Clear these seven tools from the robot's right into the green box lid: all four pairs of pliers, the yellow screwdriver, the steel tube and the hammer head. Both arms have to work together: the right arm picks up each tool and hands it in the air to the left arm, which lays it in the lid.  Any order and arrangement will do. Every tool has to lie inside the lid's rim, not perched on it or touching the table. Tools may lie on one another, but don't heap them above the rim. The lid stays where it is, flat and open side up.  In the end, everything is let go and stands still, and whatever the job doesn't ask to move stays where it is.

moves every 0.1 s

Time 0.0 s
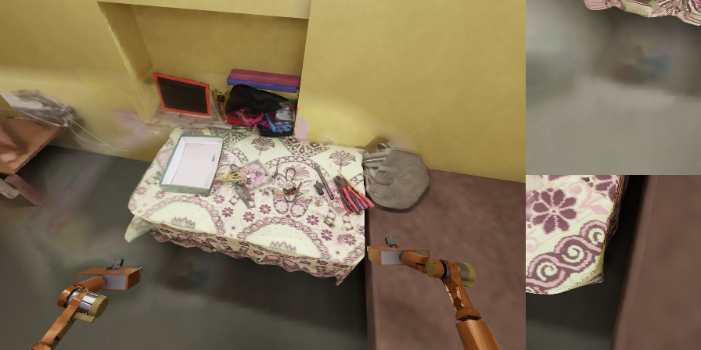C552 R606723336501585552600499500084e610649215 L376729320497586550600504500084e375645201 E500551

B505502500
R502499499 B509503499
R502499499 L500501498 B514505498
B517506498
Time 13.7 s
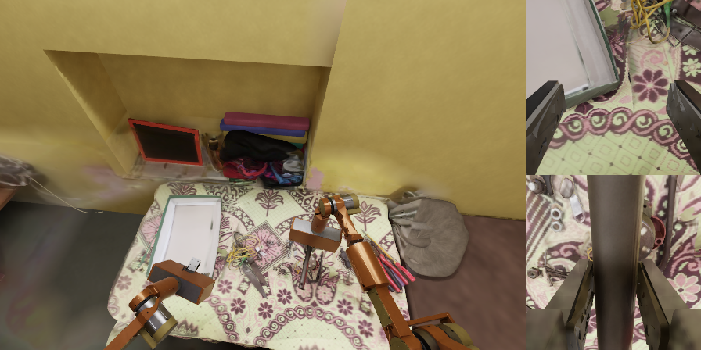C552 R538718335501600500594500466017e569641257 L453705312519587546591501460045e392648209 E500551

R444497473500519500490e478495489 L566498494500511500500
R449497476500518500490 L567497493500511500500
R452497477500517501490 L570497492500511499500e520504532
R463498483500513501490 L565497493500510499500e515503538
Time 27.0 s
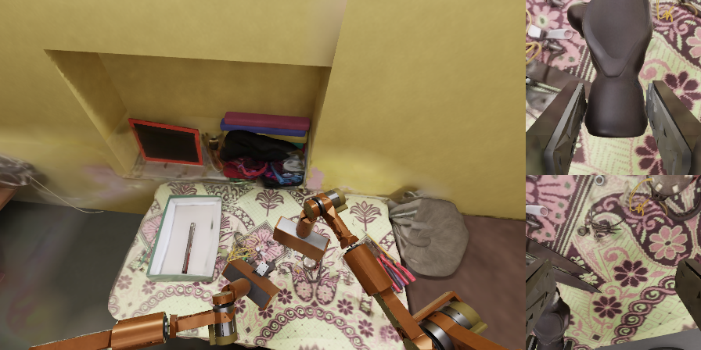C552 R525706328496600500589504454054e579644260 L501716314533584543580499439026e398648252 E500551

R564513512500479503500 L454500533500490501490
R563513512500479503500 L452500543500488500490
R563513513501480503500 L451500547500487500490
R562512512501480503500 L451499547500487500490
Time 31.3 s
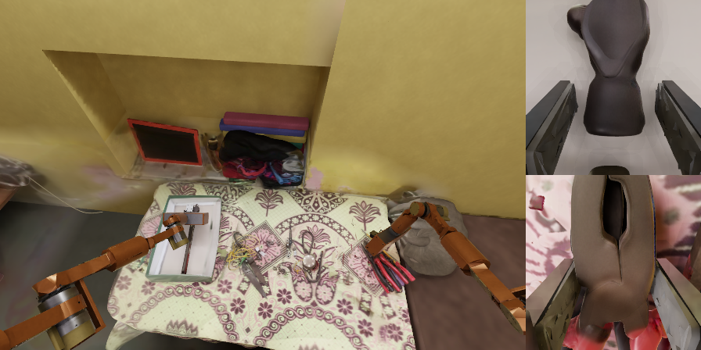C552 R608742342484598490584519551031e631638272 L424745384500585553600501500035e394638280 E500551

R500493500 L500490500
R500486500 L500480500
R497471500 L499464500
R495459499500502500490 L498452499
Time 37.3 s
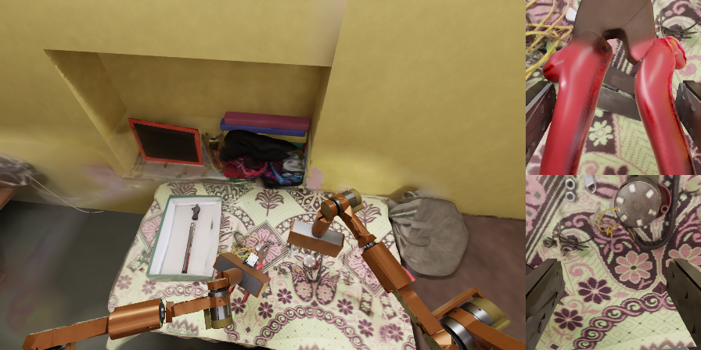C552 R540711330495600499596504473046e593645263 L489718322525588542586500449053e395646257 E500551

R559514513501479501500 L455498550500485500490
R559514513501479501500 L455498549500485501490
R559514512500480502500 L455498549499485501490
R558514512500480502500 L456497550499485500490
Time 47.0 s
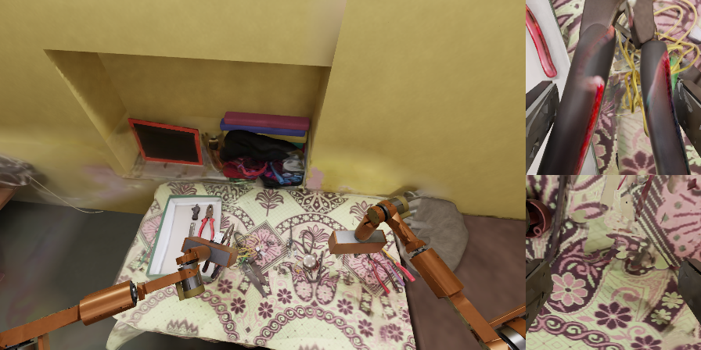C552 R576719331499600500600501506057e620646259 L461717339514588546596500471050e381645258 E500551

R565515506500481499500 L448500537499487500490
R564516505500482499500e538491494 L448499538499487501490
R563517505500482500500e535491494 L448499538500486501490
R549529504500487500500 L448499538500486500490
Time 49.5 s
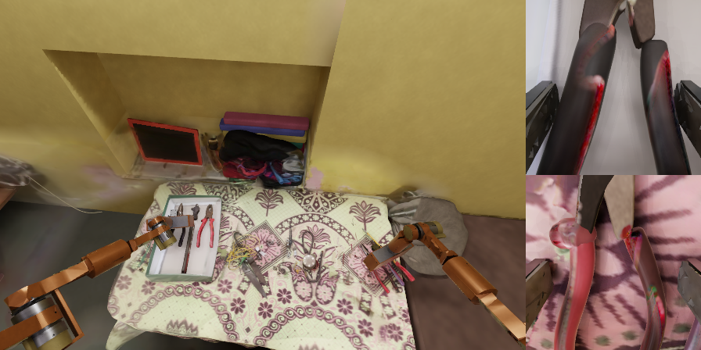C552 R610748332500600500591500541057e634643258 L409745376493589545599501514051e383640275 E500551

R500501500500500500460 L500501500500500500506
R500500500500500500460
R500500500500500500460
R501500500500500500460
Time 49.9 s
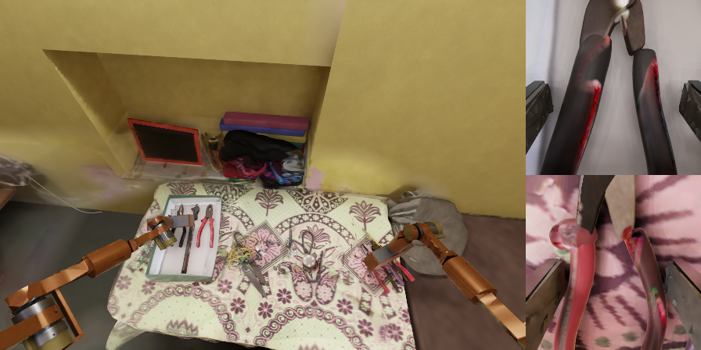C552 R610748332500600500591500542045e635642258 L409745376493589546599500514057e383640275 E500551

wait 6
R500493500 L500490500
R500487500 L500480500
R500473500 L500465500
R500461500 L499453501
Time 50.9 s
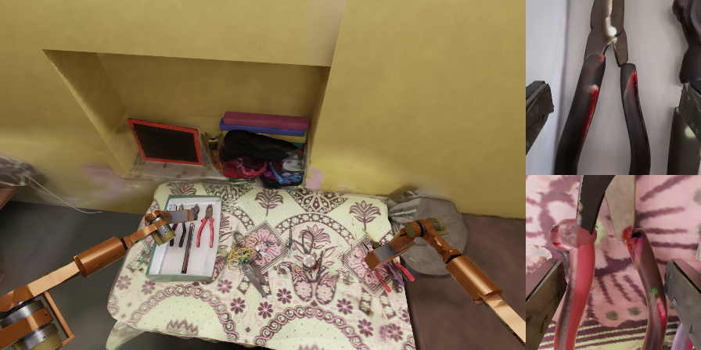C552 R609740332500600500591500542045e637642257 L411733376494589546599500513057e377640273 E500551

R492451500500503499490 L503445496501502500500
R483445499500506499490 L508440492
R465458497500511500490 L522449483500506500527
R451473496500516500490 L535459475500509499527
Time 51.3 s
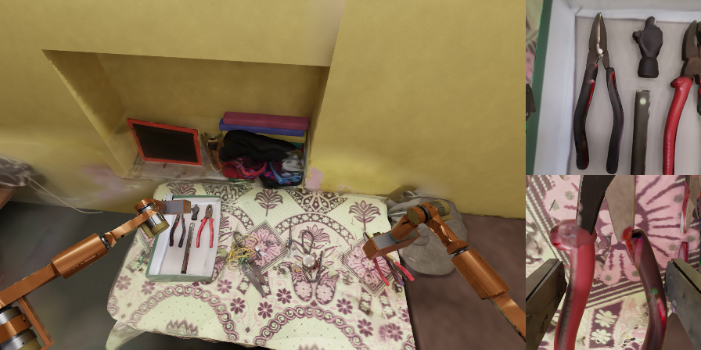C552 R599722332501600500596499529045e635642256 L417710372497588547600500507079e370640269 E500551

R440486494500517501490 L545475467501511499509e506509481
R437494495501518501490 L549488464501513500500e513511479
R437497494500519500490e446511498 L552496461500513500500
R436497494500519500490e444509498 L553498462500513500500
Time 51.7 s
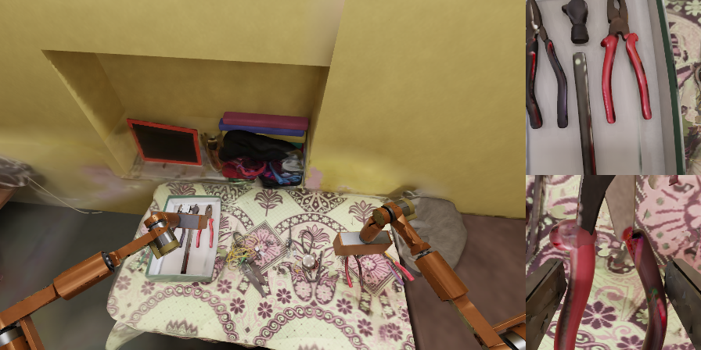C552 R574719329501600500600499500044e616647257 L438705356506588547599500488084e374643262 E500551

R435497493500519501490 L553500462501513499500
R436497493500518501490 L553499462501513499500
R437497494500518500490 L552499462500513500500
R437497494500519500490 L553499463500513500500
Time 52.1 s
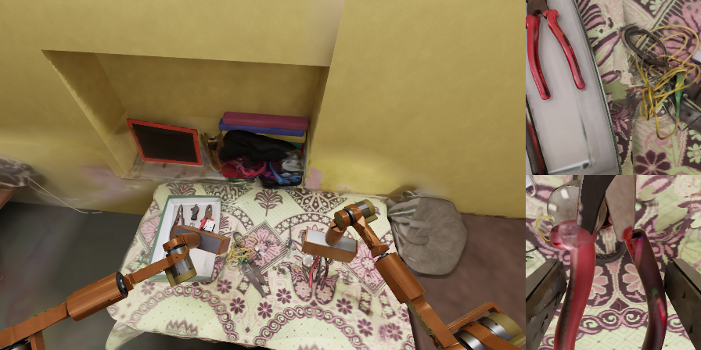C552 R547718326500600499596499471044e594647257 L460705340515587546595499469084e381646257 E500551

R437496494500519500490 L553499462501513500500e525507484
R436496494500518500490 L553498462501513499500e526506483
R440497494500517501490 L553498461500513499500
R444496495500516501490 L553498462501513500500
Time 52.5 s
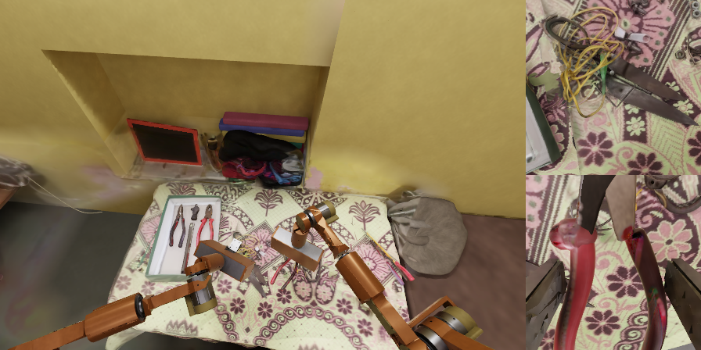C552 R525718324500600499586499449044e576644258 L479704326523587544589500454084e389648252 E500551

R458497496500512500490 L550498465501512500500
R469498497500508500490 L546499468501511499500
R485499498500504500490 L534499476500508499500
R496498500e505500507 L525499482500506500500
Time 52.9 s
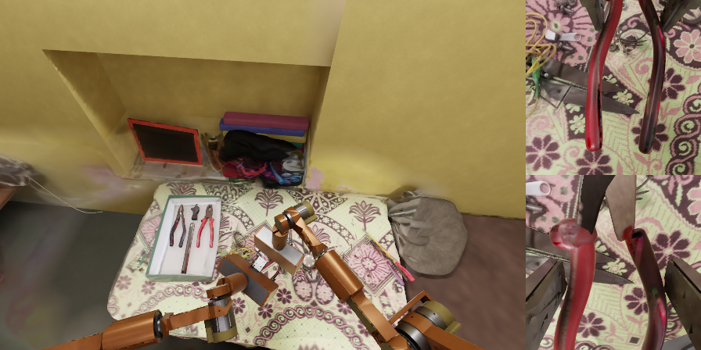C552 R511717323500600499578500438044e566640259 L499704311531586540579499439084e399648250 E500551

Re508502506 L513499492500503500500
L504500498e500499506
Le498499505
hold
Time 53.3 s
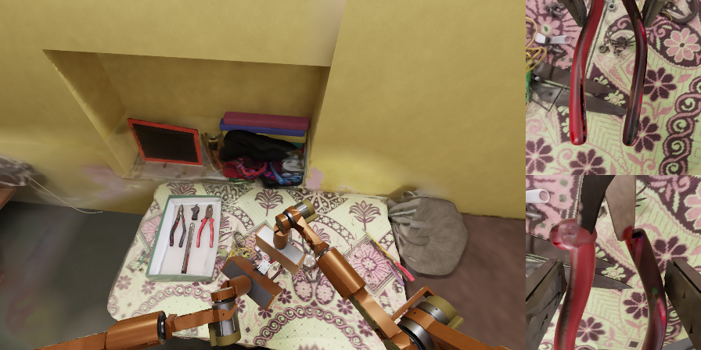C552 R512717323501600500578499437045e568640261 L502704310532586539578500437084e400648251 E500551

hold
hold
L502507505
L505515510
L507522513500500501491
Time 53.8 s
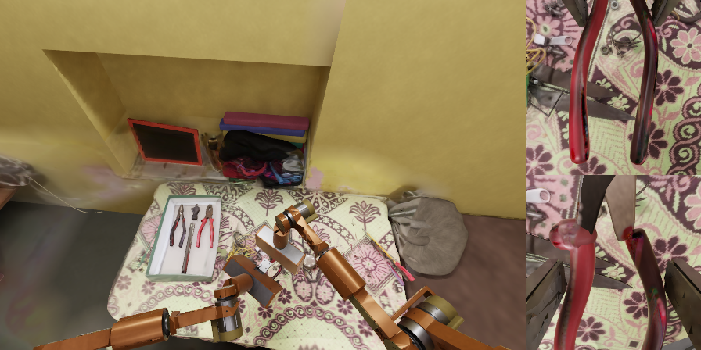C552 R512717323501600500578499437045e568640261 L502708313531586539578501437081e401647253 E500551

L509525515500500501491
L508519511500500500494e507496516
L506512507e503496514
L502506504501500500460
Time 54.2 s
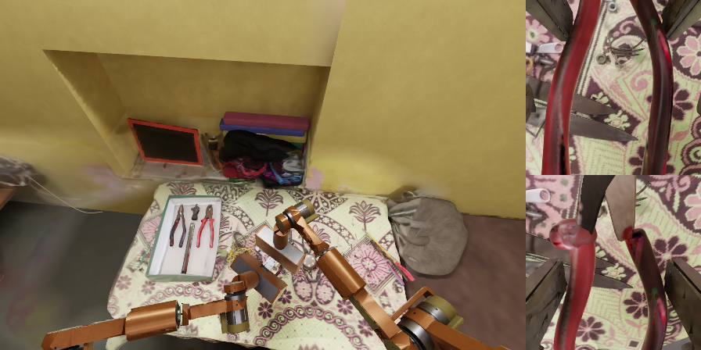C552 R512717323500600500578499437044e568640261 L506715316531586539578500437065e404646257 E500551

L500502501500500500460
L500500500500500500460
L500500501500500500460
L500500500500500500460
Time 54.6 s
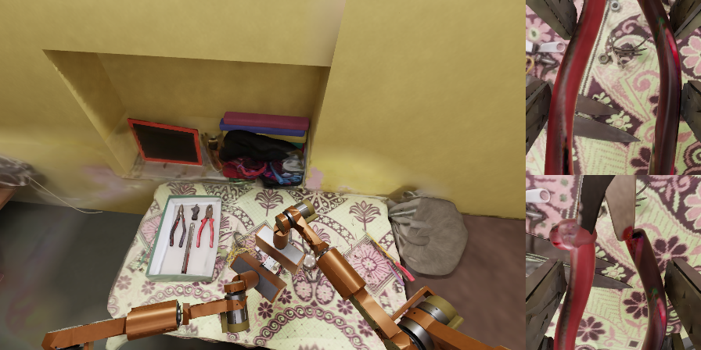C552 R512717323501600500578499437045e568640261 L506716317531587539578500438057e404646257 E500551

hold
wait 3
R500500500500500500514
R500500500500500500514
R500500500500500500511
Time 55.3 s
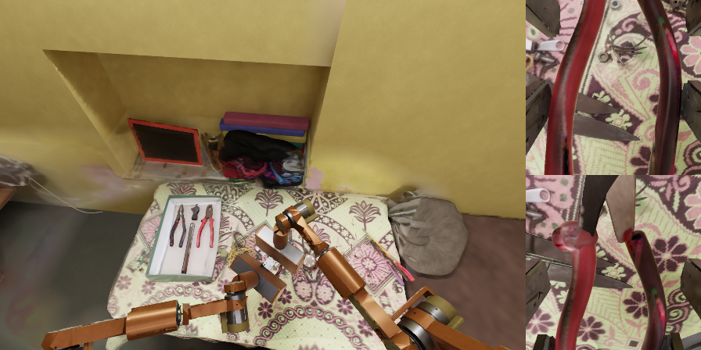C552 R512717323501600500578499438060e568640261 L505716316531587539578500438057e404646257 E500551

hold
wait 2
R501487502
R502474503
R523476505501494500500 L495500495
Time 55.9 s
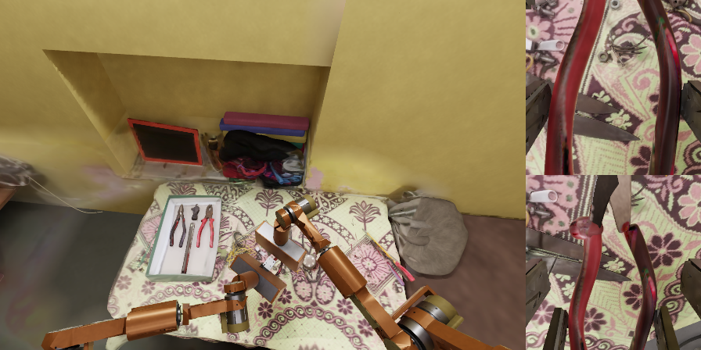C552 R513709324500600500579500439060e570641261 L505716316531587539578500438057e403646257 E500551

R543483505500488500500 L489500490
R558498505500486500477e549514500 L474501493500495500490e478503494
R561509505500485500477e554513498 L462500499500490500490e473503491
R563513505500485500491 L453501510500486501490
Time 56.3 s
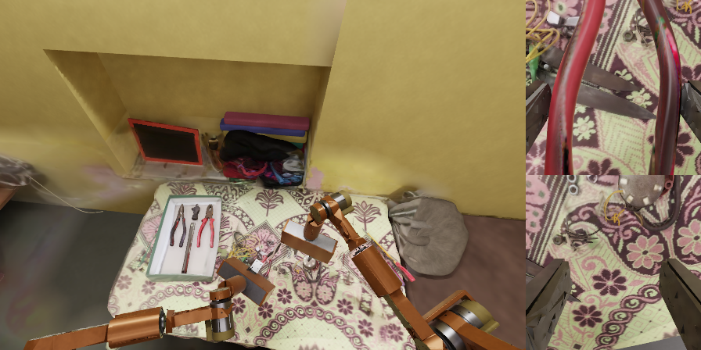C552 R536709327499600500591501458039e588646261 L493716315527586542584500446057e395647254 E500551

R564514504500484500500 L447501519500482500490
R564514503500484499500 L444501522500482500490
R564513504500484499500 L444500523500482500490
R564513504500484500500 L445500523500481500490
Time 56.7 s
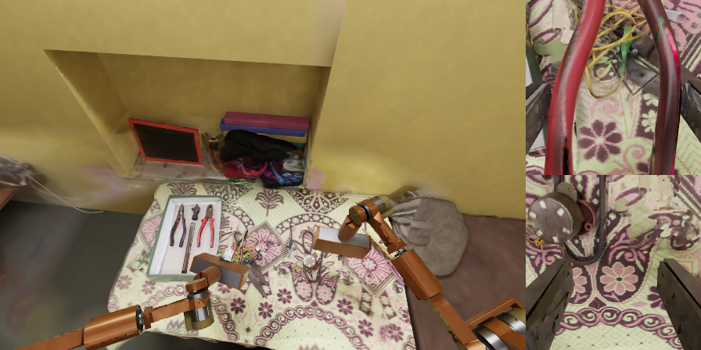C552 R559714328500600500598500479038e607647259 L473716323516587547595500467057e386648250 E500551

R564513504500484500500 L446501522500482500490
R564513504500484500500 L446509521500484500490e488501489
R564513504500485499500e542494490 L447516521500485501490e490500490
R564513504500485499500e539492490 L457526516499489500490
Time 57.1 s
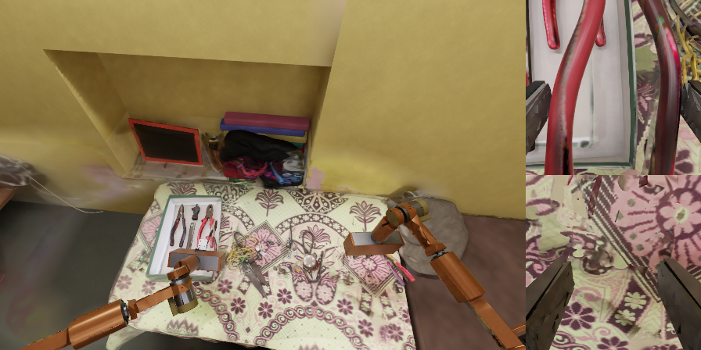C552 R588720330500600500600500507037e629645256 L448721334503587550600500494057e380648246 E500551

R563513503500484500500 L466533512499493500490
R564514504500484500500 L477529508500497500490
R563516504500485500500 L486523504
R550527503500490500500 L494511502
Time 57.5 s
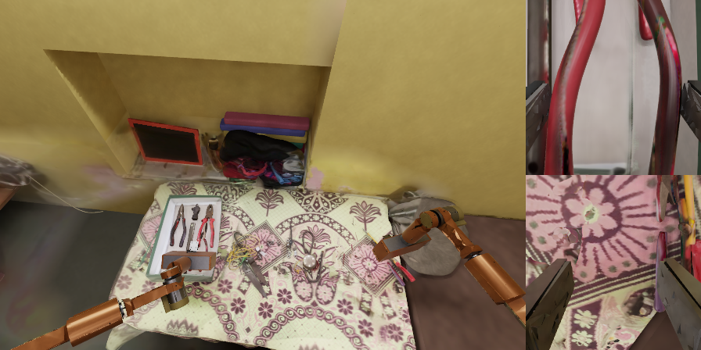C552 R614727332500600501595500530037e643640254 L439732337501587550600500498057e377647246 E500551

R538538501500494499500 L498502501
R521534500500497500500
R510527500
R503514500
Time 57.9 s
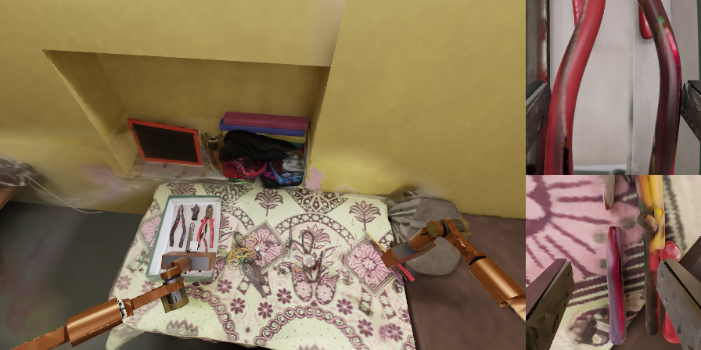C552 R623739331500600501594500533037e645640254 L439732337501587550600500498057e377647246 E500551

R500503500
hold
hold
hold
R499501499500498499481
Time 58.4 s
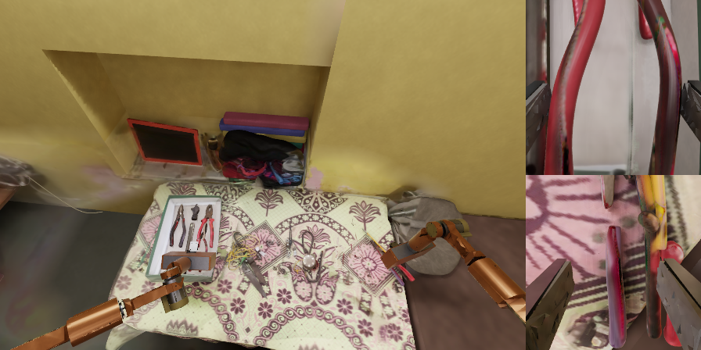C552 R623740331500600500594500534031e644640254 L439732337501587550600500498057e377648246 E500551

R498503498500497499481
R498506499500498500493 L500509500
R499509500 L500518500
R500511500 L500522499
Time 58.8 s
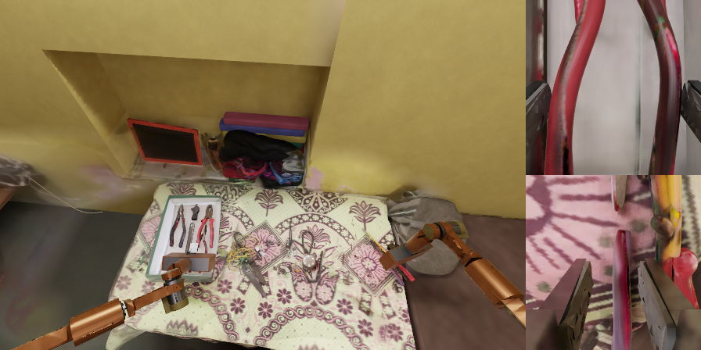C552 R622743331500600500593500536020e643640254 L438737337501587550600500498057e378648246 E500551

R500512500 L501522500
R500510500 L501517500
R499508500 L500513500
R500506500 L500508500
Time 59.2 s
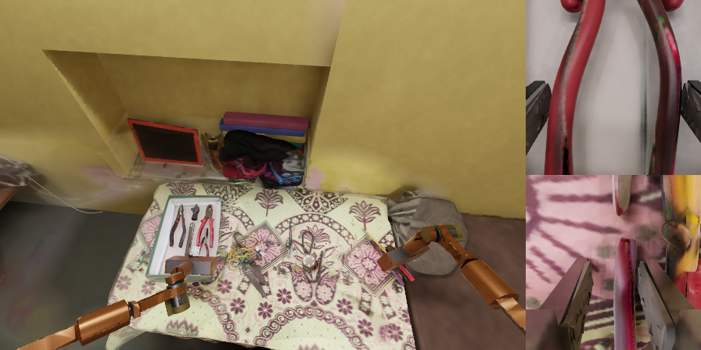C552 R622747331500600500593500536020e642641255 L439744337501587550600500498057e381648247 E500551

R500504500 L501505500
R500502500500500500481 L500503500500499501514
R499501500500500500481 L500501500500499501506
R500500500500500500491
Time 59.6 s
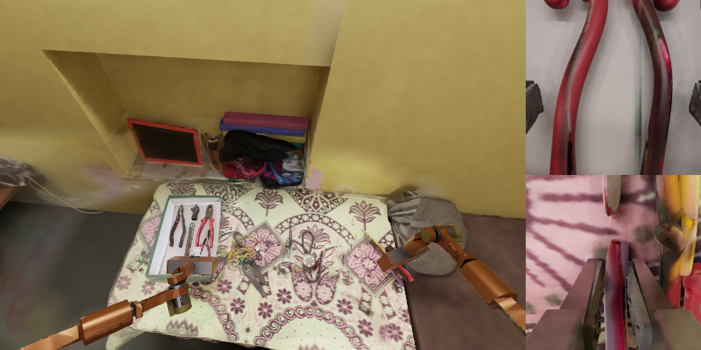C552 R622748331500600500593500536009e641641256 L439744337500587550600500498067e382648247 E500551

R500500500500500500492
R500500500500500500492
hold
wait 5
R500493500 L500493500
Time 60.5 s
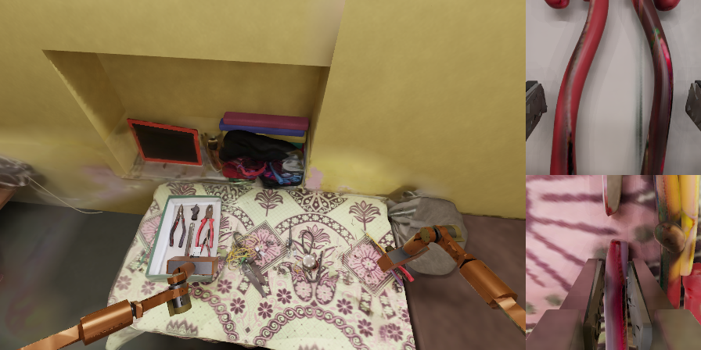C552 R622748331500600500593500536009e642641255 L439744337500587550600501499063e382648247 E500551

R500486500 L500485500
R500470501 L500472500
R500457501 L499463501
R488448500500504500492 L501457500500501499500
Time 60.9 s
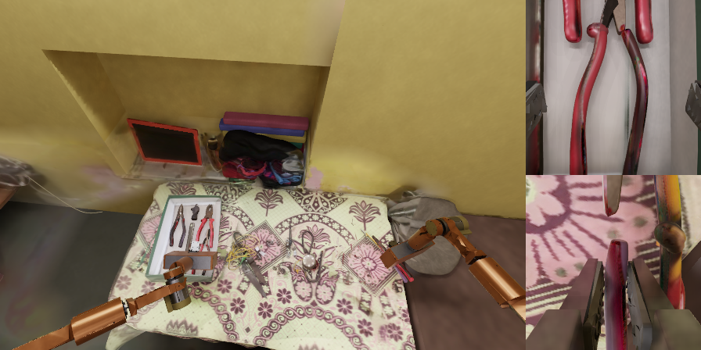C552 R621734331500600500594500535009e645640253 L440731337501586550600500498063e379648246 E500551

R476443498500507500492 L502453498
R456460497500512500492 L510454494500503500500
R440479496500516500492 L519455492500506500500e504501496
R431491496500517500492 L530464488500509500500e510502496
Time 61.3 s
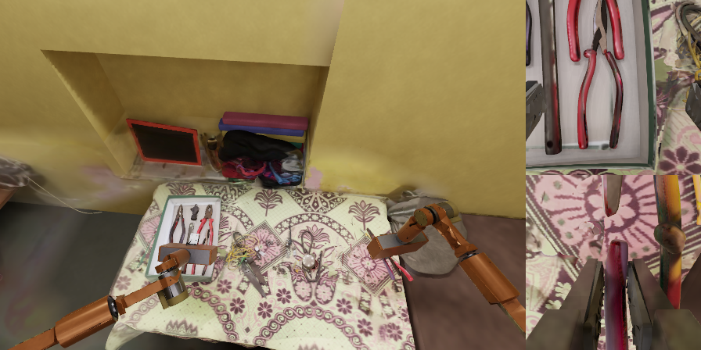C552 R605720329501600499598499519009e640642253 L444713336503586550600501493063e376647245 E500551

R431496496501518500492e445517501 L538473484500510499500
R430497495501518500492e442515500 L543483481500512500500
R430497495500518501492 L545490481500513500500
R431497496500518501492 L547495481500513499500
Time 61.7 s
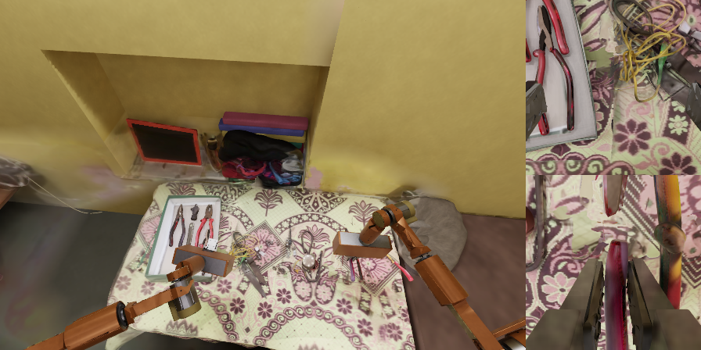C552 R576719328500600500600500491009e617647254 L461706328511587549597500477063e382648246 E500551

R431497495500518500492 L547497480500513499500
R430497495500518500492 L547497480500513500500
R430496495500517501492 L547497480500513500500e524501502
R430496495500517501492 L548497481500513500500e524500502
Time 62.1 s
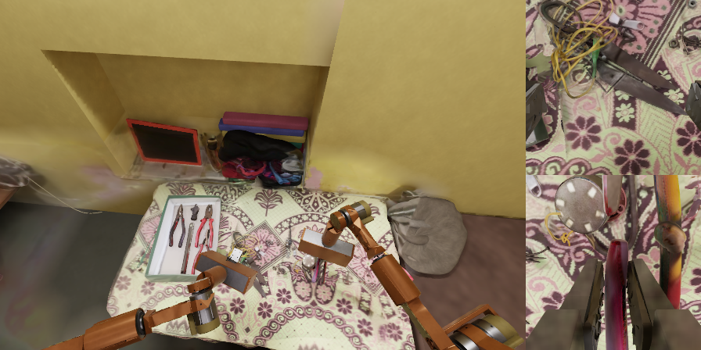C552 R544718325500600499592499461009e592647256 L483705318521587545590500456063e392649247 E500551

R430496495500518500492 L548498480500513499500
R434496495500517500492 L544497482500512499500
R438496496501515501492 L541497483500511500500
R454497497501511501492 L532498487500509500500
